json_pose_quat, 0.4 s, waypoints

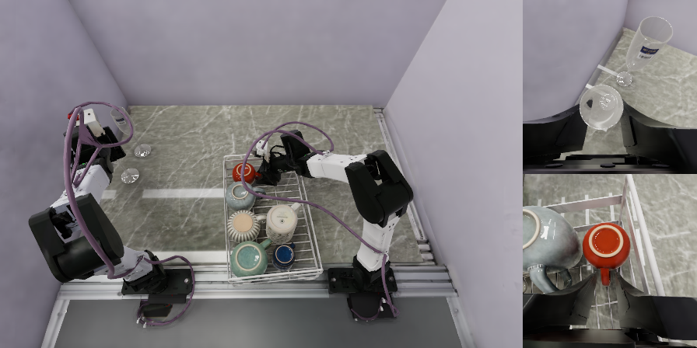R 338 5 74, 7 86 -50, 100 -9 -1, 36. L 383 495 172, 79 39 -48, 44 -90 0, 52. Camera -119 10 854, 51 -2 -86, -1 -100 1
{"right": {"position": [0.338, 0.005, 0.074], "rotation": [0.340, -0.643, -0.582, -0.364], "gripper": 0.036}, "left": {"position": [0.383, 0.495, 0.172], "rotation": [0.118, -0.836, -0.196, -0.499], "gripper": 0.052}}

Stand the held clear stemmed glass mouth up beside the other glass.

{"right": {"rotation": [0.340, -0.642, -0.582, -0.364], "gripper": 0.000}, "left": {"position": [0.379, 0.493, 0.161], "rotation": [0.115, -0.847, -0.198, -0.480], "gripper": 0.086}}
